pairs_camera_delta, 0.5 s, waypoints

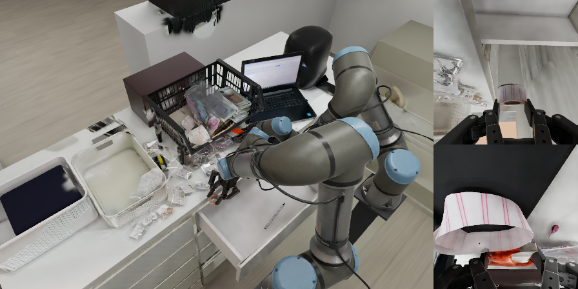R 105 -47 1471, -54 12 84, -65 58 -50, 69. L -11 213 1182, -55 83 12, 69 53 -48, 43. Camera 1538, 0 -65 -76

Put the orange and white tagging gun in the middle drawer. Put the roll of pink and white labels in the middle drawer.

R: position x=+0 y=+0 z=+0 grip=-41 | L: position x=+69 y=+71 z=-2 rotation rx=+0.3 ry=-21.9 rz=-24.3 grip=-40
